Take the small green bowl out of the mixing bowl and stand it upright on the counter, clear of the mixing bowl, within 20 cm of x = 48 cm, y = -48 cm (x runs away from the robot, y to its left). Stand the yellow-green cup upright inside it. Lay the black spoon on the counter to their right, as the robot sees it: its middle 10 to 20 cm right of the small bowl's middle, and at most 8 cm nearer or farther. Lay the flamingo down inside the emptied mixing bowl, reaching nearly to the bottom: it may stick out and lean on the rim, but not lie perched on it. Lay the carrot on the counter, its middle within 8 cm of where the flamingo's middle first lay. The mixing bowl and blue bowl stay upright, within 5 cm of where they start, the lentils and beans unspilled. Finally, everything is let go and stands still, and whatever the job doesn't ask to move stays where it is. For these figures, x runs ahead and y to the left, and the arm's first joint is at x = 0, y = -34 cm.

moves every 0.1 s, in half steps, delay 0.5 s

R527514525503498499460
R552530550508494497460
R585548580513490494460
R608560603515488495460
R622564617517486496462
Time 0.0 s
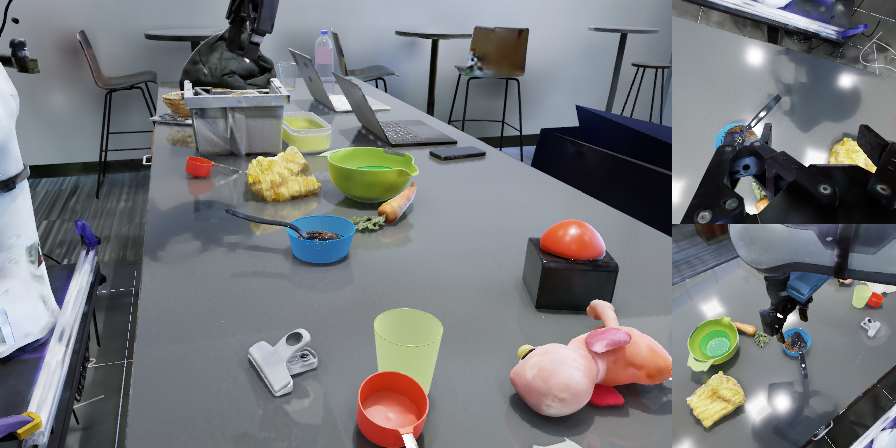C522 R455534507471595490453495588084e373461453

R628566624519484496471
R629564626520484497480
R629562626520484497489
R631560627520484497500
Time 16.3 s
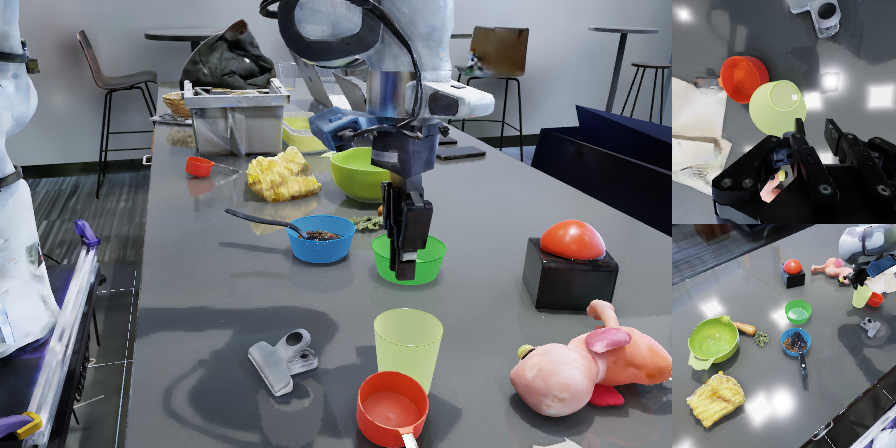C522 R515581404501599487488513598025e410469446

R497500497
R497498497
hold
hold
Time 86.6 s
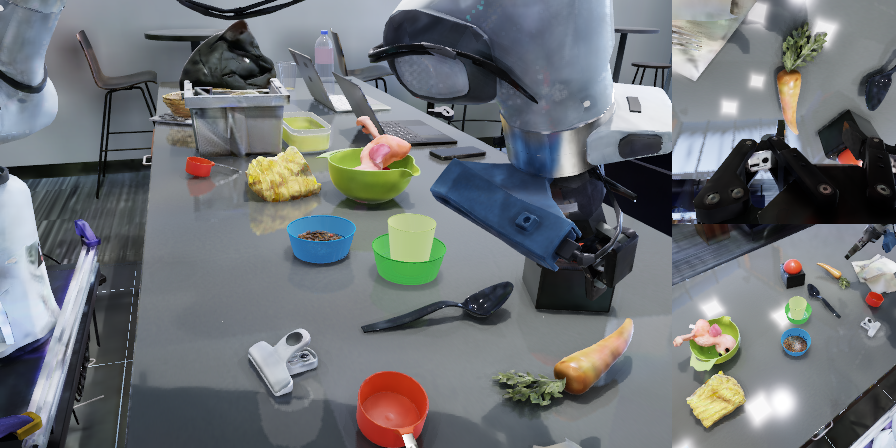C522 R558575392532589531451488586060e434492427

R489498506
R495500502
hold
R503504497
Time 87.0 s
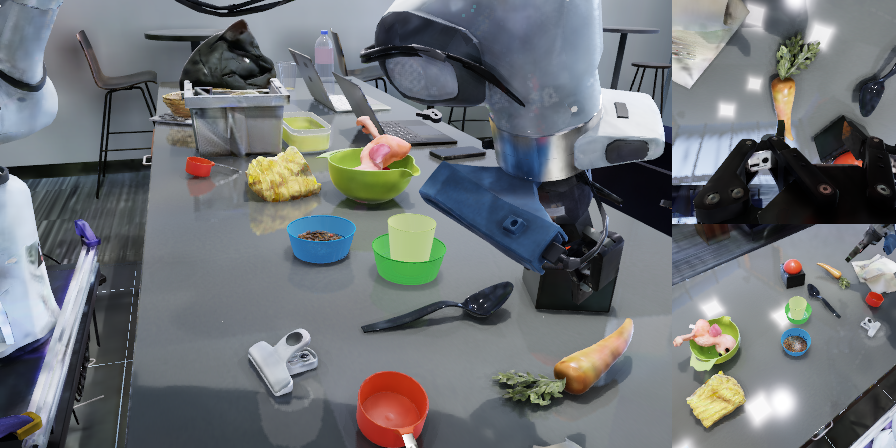C522 R555576392530590532450487585060e432490427

R504504495
R506502496
R506502496
R506502496
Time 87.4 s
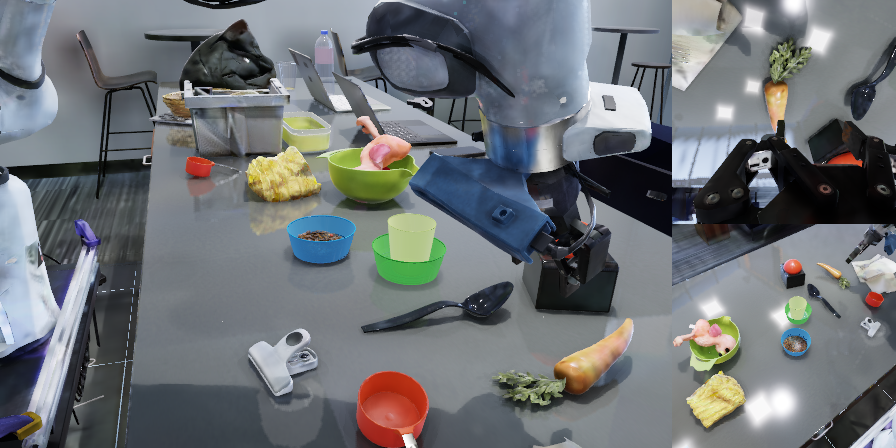C522 R552576394529590532449487585060e431488428

R506502496
R506502496
R507502498
R507502498
R507502498
R506502496
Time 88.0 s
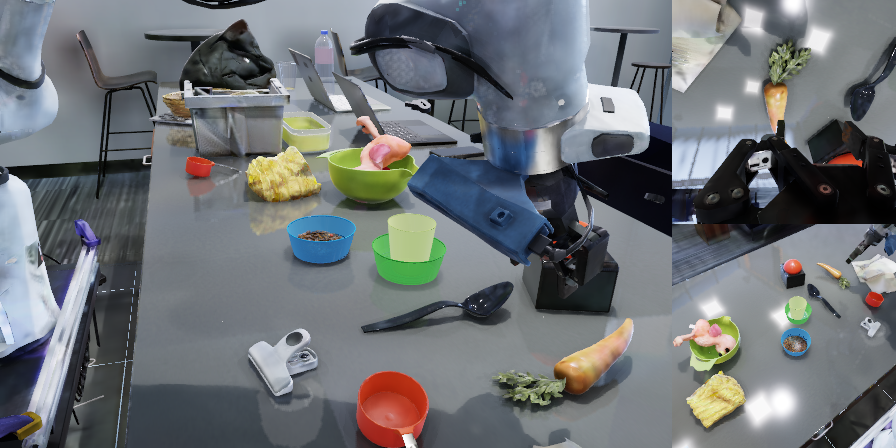C522 R552576394529590532449486585060e431488428

R506502496
R505500498
R505498498
hold
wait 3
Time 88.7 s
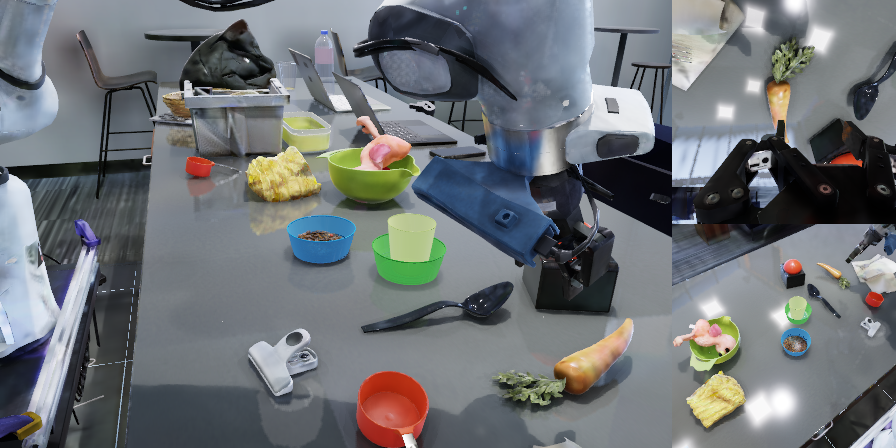C522 R553576393529590531449487585060e431488428

done
